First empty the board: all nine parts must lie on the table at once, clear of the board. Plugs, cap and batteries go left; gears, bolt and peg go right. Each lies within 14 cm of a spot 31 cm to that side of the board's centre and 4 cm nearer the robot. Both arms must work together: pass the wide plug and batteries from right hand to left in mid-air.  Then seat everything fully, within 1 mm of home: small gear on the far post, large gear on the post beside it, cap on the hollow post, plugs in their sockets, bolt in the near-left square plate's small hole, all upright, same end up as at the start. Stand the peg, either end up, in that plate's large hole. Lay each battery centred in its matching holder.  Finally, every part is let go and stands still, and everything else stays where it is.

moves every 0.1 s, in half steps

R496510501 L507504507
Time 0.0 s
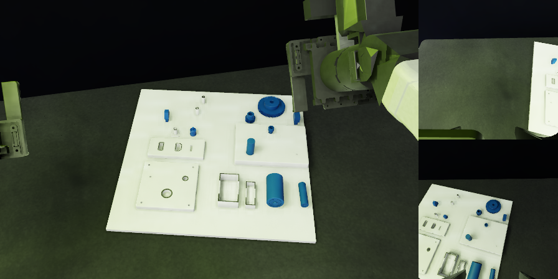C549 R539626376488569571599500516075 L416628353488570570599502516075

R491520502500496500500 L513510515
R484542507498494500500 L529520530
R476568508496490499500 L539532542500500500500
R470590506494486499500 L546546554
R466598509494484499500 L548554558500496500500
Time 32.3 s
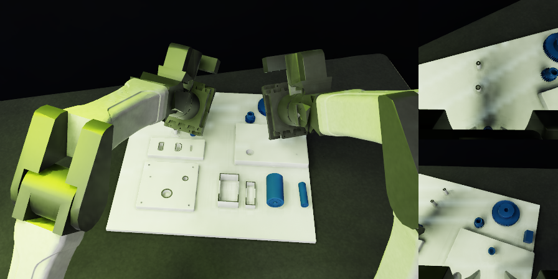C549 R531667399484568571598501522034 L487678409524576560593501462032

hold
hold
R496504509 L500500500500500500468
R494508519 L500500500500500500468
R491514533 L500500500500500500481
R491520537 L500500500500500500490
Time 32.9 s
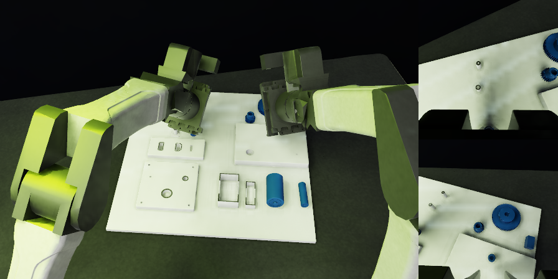C549 R530668402484569571598501522034 L487678409524576560593501462011

R491526535 L500500500500500500490
R492528529 L500500500500500500490
R494526519 L500488500
R495524513 L500478500
R496516511 L500454500
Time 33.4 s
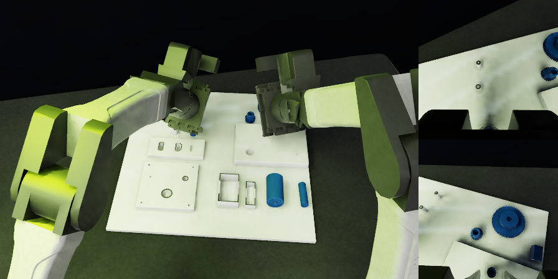C549 R529673406484570570598501522034 L486677408524577560593501462011

R496514509 L500434500
R497510505 L487416495502498500490
R500508502 L473404491502496500490
R500506500 L472414486
R500506498 L446430485502490498490
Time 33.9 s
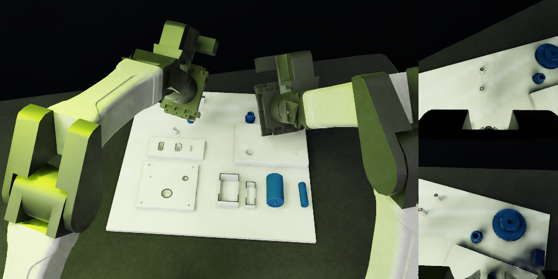C549 R528673407484568571598501522034 L485665408523576560593501463011

R500508498 L424450481502486500490
R500508498 L411472474500484500490
R500508498 L407490474500484500490
R501508496 L409496478502484500490
R501508496 L418494482504486499490
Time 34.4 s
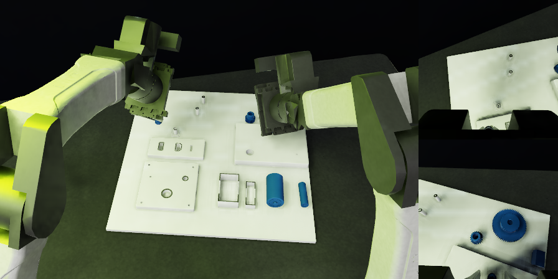C549 R528674407484568571598501522034 L468662401516579560596500473011

R501506496 L419488486506486499490
R501506496 L419484488511486498490
R501506494 L421482488511486498490
R501504494 L419484486510488500490
R501504496 L419486488510488500490
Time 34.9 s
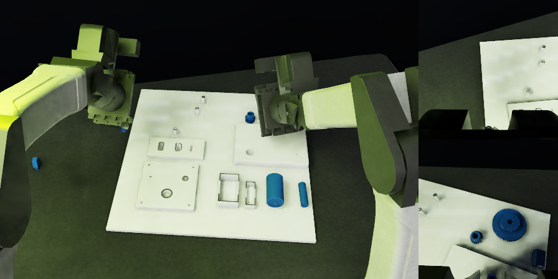C549 R528674407484568571598500522034 L451662397510578561599500484011

R501502496 L421488486508488500490
L420490484508490500490
L418490484508490500490
L420492482508490502490
L420500482508490502490
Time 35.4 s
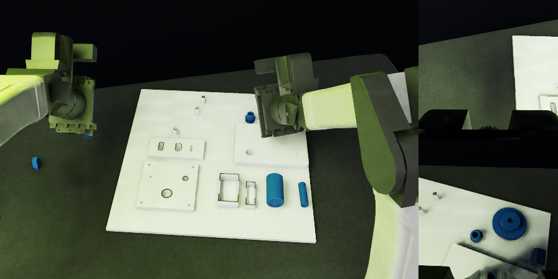C549 R528674407484569571598501522034 L434662392503578562600500495011

L422508484508490502490
L428514484508492502490
L445532489508496502490
L464542497507500504490
L481546502507502504490
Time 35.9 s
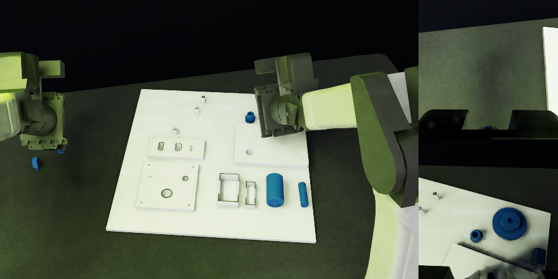C549 R528675407484569571598501522034 L421668388498578562600500503010

L486540507508502502490
L492542509508504502490
L493546507
L493550503
L496548501
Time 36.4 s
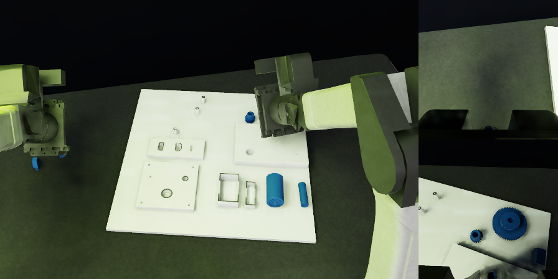C549 R528675407484569571598501522034 L421672389499576565600500502010

L496544501
L496540501
L496540499
L496544497
L495540495
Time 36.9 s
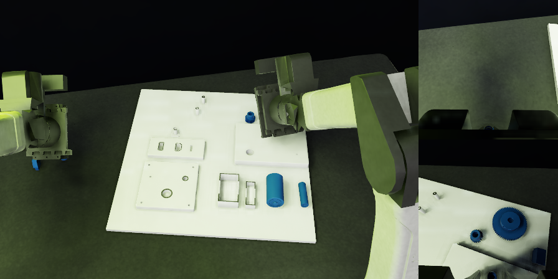C549 R528675407484569571598501522034 L421675390499575566600500502010

L495534493
L495528493
L497526495
L495526495
L495526493
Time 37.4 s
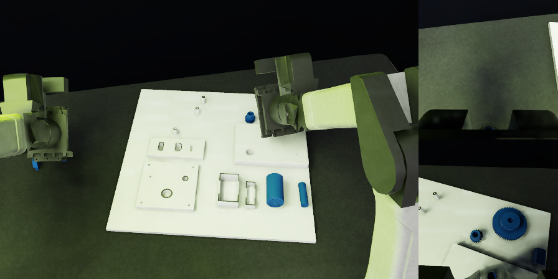C549 R528675407484569571598501522034 L421677390499575566600500502010

L497524493
L497516495
L500506500
hold
hold
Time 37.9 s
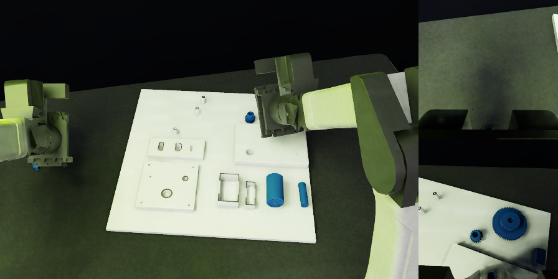C549 R528675407484569571598501522034 L420679389499576565600501501010

hold
hold
hold
R500500500500500500466 L500500498498498500522
R500500500500500500466 L500498498500498500522
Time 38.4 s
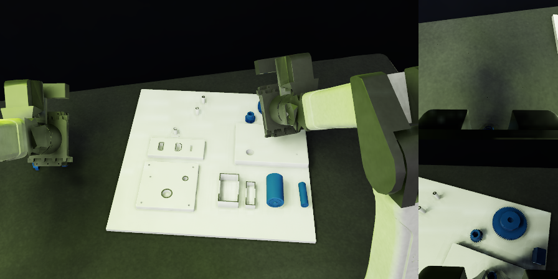C549 R528675407484569571598501522014 L420679389499576565600501501021

R500500500500500500481 L500498498498498500520
R502500500500500500491
R502500500500500500491
R500500500500500500491
R500496500
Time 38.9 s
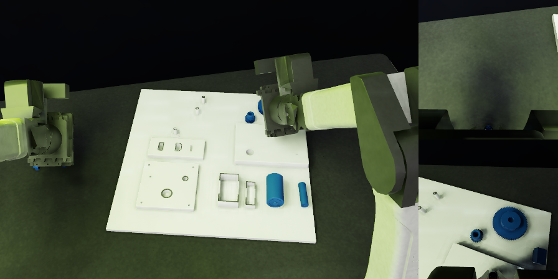C549 R528675407484569571598501522009 L420679389499576565600501501030

R502492500
R502486502
R500480502 L500496502
R502472502 L499496504
R500466502 L499494506
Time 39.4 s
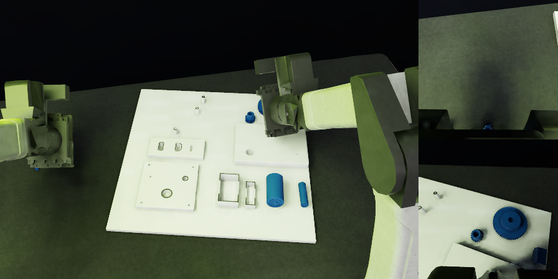C549 R528674407484569571598501522009 L420680388499577564600500501030

R502452502 L499494506
R502440502 L499494506
R511422496502502500491 L499496504
R518410491502506500491
R543422478504512501491
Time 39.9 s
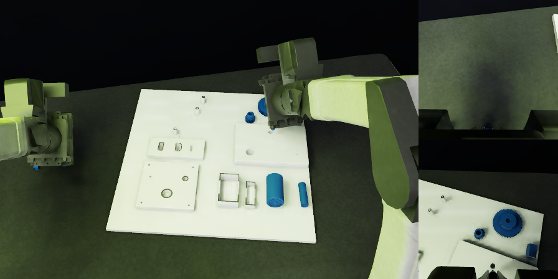C549 R529665404484570570598501522009 L420679389499576565600500501030

R559438469504516501491
R575462462502520500491
R583490451498522500491
R582504447496522499491
R580506446496522499491
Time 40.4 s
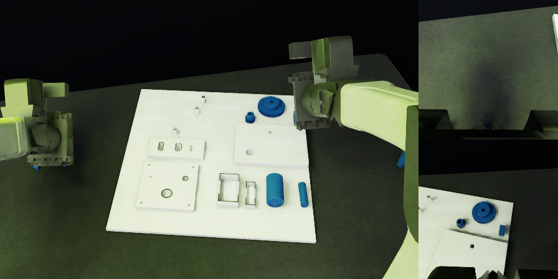C549 R542659395492569572600501510009 L420679389499576565600500501030

R556498466500516500491
R557496470502516500491
R560500467504518501491
R574506457502520500491
R556500474504516501491
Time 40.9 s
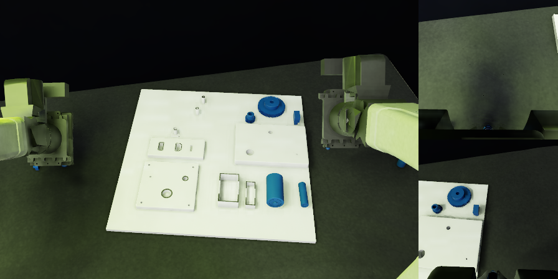C549 R555661386502571570600500497009 L420679389499576565600500501030

R541516488506510499491
R527532495508506500491
R526546493506506499491
R526534501508506500491
R519520518513504498491
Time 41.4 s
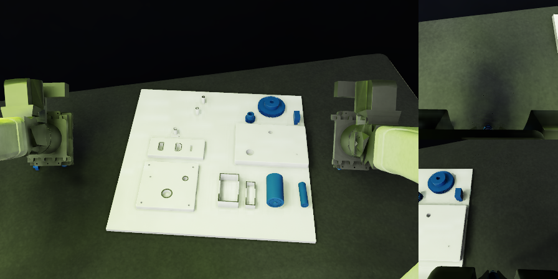C549 R560669380505572569600500492009 L420679389499576565600500501030

R513518525513500498491
R508522522508500500491
R507522518506500499491
R507520518506500499491
R507518518506500499491
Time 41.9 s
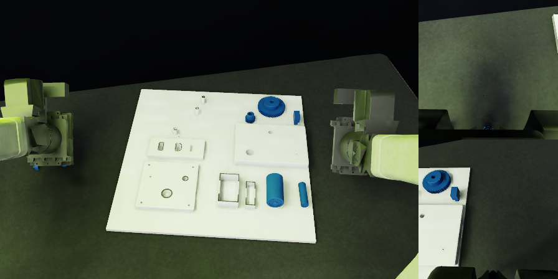C549 R560673382506570571600500492009 L420679389499576565600500501030

R507512518506500499491
R507512516
R507514514
R506514513
R506510511
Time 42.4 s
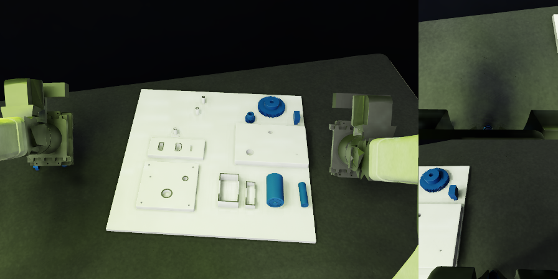C549 R560676382506570571600500492009 L420679389499576565600500501030

R506504511
R506502511
R506502511
R506502509
R507504507
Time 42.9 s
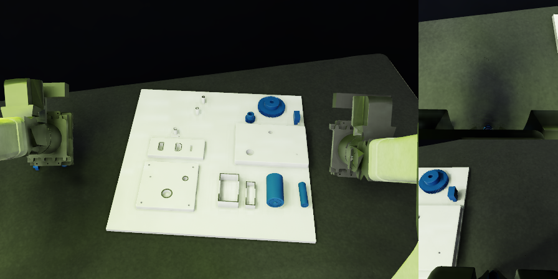C549 R560676383506569572600500491009 L420679389499576565600500501030

R505502505
R501500504
hold
hold
hold
R500500500500498500522
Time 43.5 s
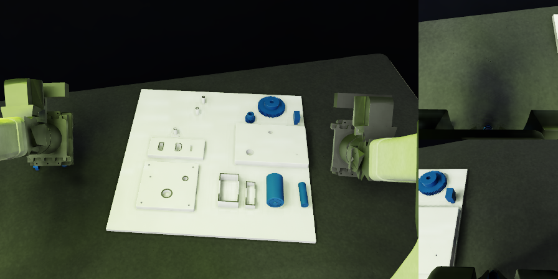C549 R561676384507568573600500491010 L420679389499576565600500501030

R500500500500498500522
R499490496500500502520
R500480492
R497460485
R496438481
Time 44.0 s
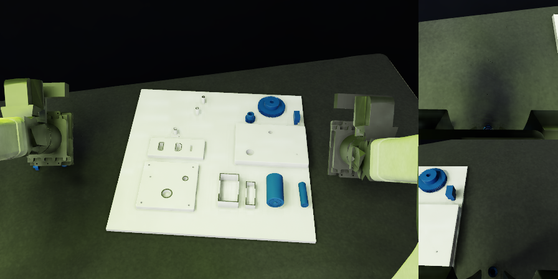C549 R561675382506569572600500491030 L420679389499576565600500501030

R477416493502496500500
R460406508502490500500
R441428529500484500500
R428456537496480501500
R433482532494482501500
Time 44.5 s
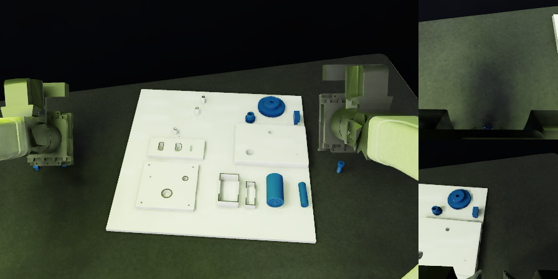C549 R552662388499566575600500501030 L420679389499576565600500501030

R432502535490484500500
R431506537490482500500
R434498544494484501500
R433490550498482502500
R431488552498482500500
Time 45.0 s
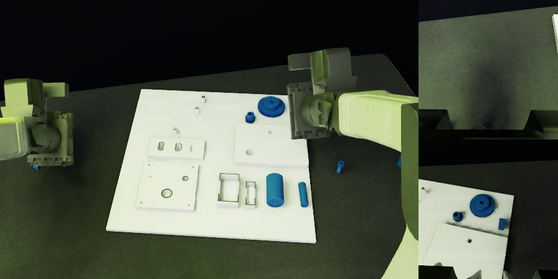C549 R540664396491570571599500512030 L420679389499576565600500501031

R431490550498480500500
R432494546498482500500
R438498537496484501500
R445500532496486501500
R452500525496488501500
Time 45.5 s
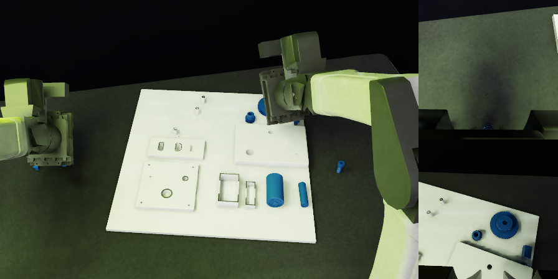C549 R529665406484570569597500522030 L420679389499576565600500501031

R461500521498492500500
R466502516498494500500
R471502513
R473500511
R477496514
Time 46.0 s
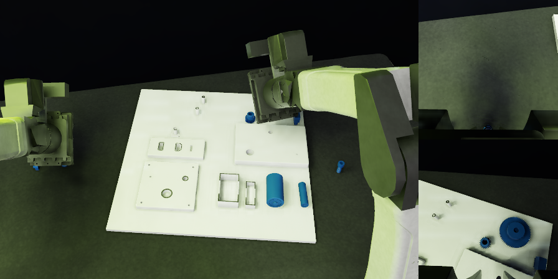C549 R524667409482571568597500526030 L420679389499576565600500501031

R477494514
R479494514
R479496512
R484494509
R486492507
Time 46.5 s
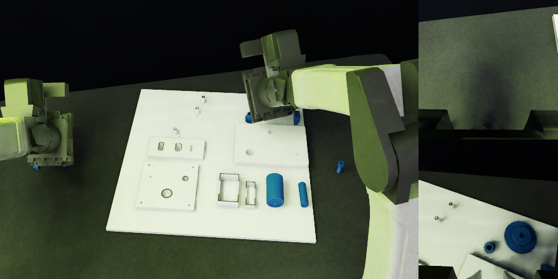C549 R522668410481571567596500527030 L420679389499576565600500501031

R489490506
R491490506
R491490506
R491490506
R491492504
R496496499
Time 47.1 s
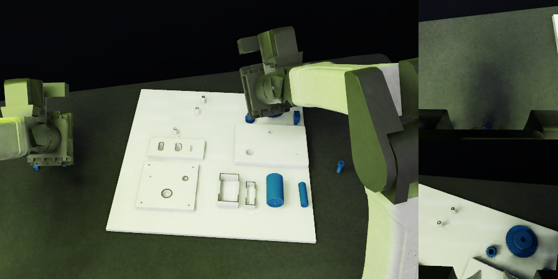C549 R521666411481570569596500527030 L420679389499576565600500501031

hold
R503504495
R503502496
hold
hold
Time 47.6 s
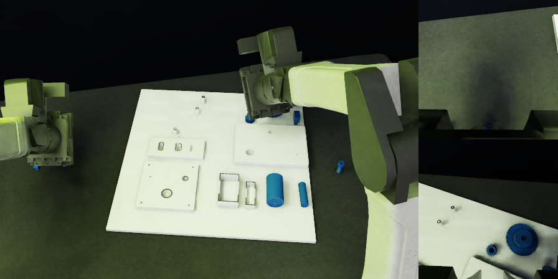C549 R521667411482571568597500526030 L420679389499576565600500501031

hold
R498504512500498500506
R494508521500498500506
R489514535
R489516537
R491512527
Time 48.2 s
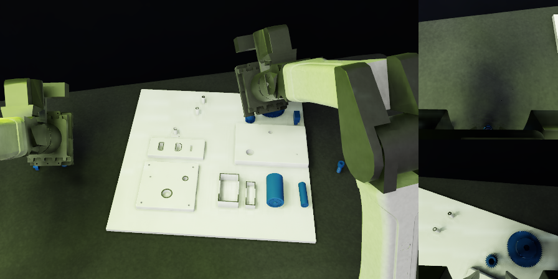C549 R520669416482571568597500526036 L420679389499576565600500501031

R492512519
R493512515
R493512517
R493508515
R493508515
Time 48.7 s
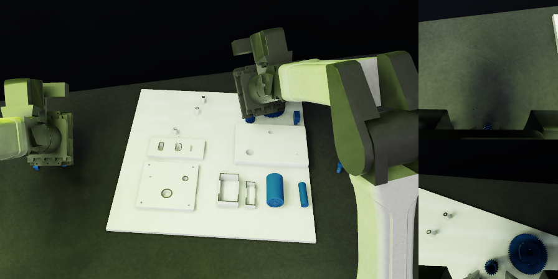C549 R519673417482573566597500526036 L420679389499576565600500501031

R493506515
R493506515506498501500
R493504515506498501500
R493502515508498502500
R493498515508498502500
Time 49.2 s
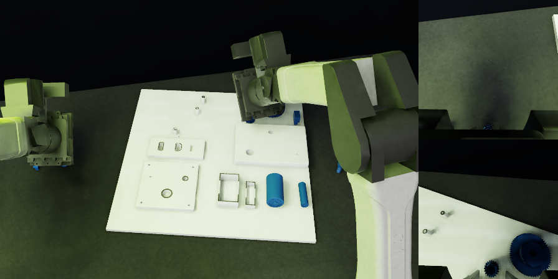C549 R519675417482573566597500526036 L420679389499576565600500501031

R493496513508498502500
R494496511506498501500
R496498509
R496498509
R496498509
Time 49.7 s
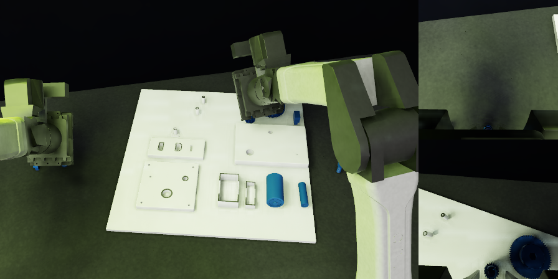C549 R519675418482572567597500526036 L420679389499576565600500501031

R496498507
R497498505
R497498504
hold
hold
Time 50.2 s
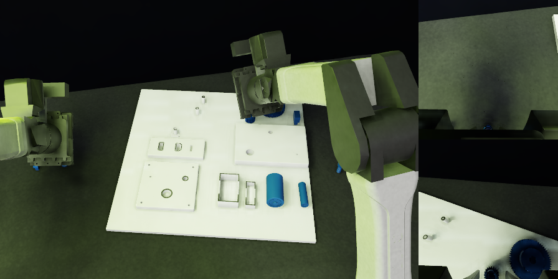C549 R518675419482571568597500526036 L420679389499576565600500501031

hold
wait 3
R500502498500500500464
R500502498500500500464
R500502498500500500479
R500502498500500500488
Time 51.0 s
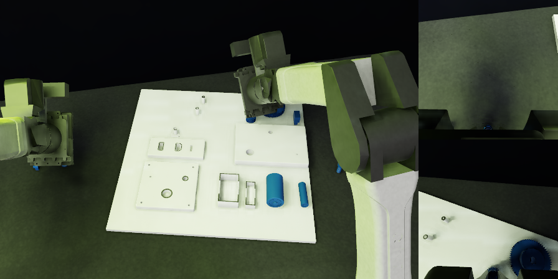C549 R518675419482571568596500526012 L420679389499576565600500501031

R500502498500500500488
R500502498498500500488
R501502496
R501502496
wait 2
R501492496
R501480496
R502456498
R502432498
R515402495502504500490
R528378491506506501490
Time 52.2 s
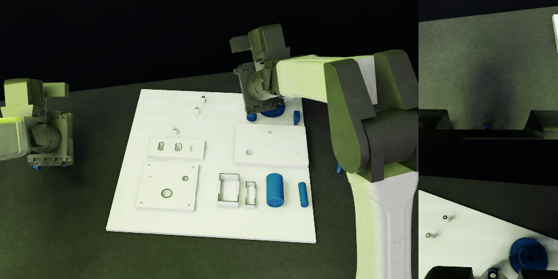C549 R519671418482574565596500526012 L420679389499576565600500501031

R555384480508512502490
R574398476509518504490
R589426473507520504490
R598462460502524500490
R595484454498522500490
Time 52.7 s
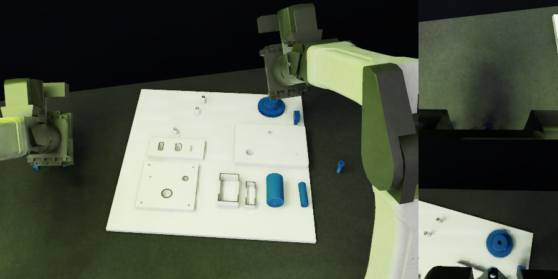C549 R531659414488571569598500518012 L420679389499576565600500501031

R589490454498522502490
R589480461502522502490
R591470465506524501490
R586466466508522502490
R584476468510522502490
